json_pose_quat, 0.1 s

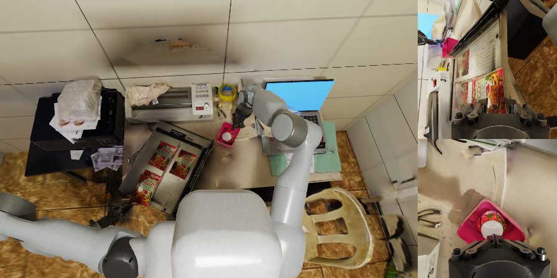R 587 -152 109, -5 20 -98, -96 -28 -1, 0. L 199 360 74, 62 -59 -52, -50 22 -84, 34. Camera 41 -11 1234, 40 -1 -92, -1 -100 1
{"right": {"position": [0.587, -0.152, 0.109], "rotation": [0.065, -0.797, 0.595, 0.081], "gripper": 0.000}, "left": {"position": [0.199, 0.360, 0.074], "rotation": [0.151, -0.416, 0.767, -0.465], "gripper": 0.034}}

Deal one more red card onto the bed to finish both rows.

{"right": {"rotation": [0.066, -0.797, 0.595, 0.081]}, "left": {"position": [0.192, 0.367, 0.065], "rotation": [0.152, -0.417, 0.766, -0.464]}}
